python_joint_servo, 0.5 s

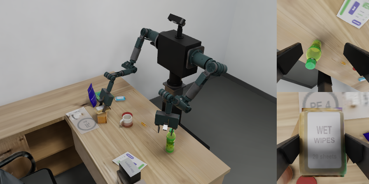R joints -65 89 72 -81 0 81 23, 603 -215 107, 42 -2 -91, -8 -100 -1, 68. L joints -112 -105 92 -112 16 132 -36, 437 407 236, 4 -2 -100, 64 -77 4, 80. Camera 1261 1296 1383, -46 -68 -56, -83 56 0
right.servo_j([-1.133, 1.550, 1.250, -1.418, 0.000, 1.418, 0.397])
right.gripper.move(0.068)
left.servo_j([-1.962, -1.828, 1.603, -1.960, 0.277, 2.312, -0.632])
left.gripper.move(0.080)

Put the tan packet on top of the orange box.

right.servo_j([-1.133, 1.550, 1.250, -1.417, 0.000, 1.418, 0.397])
right.gripper.move(0.080)
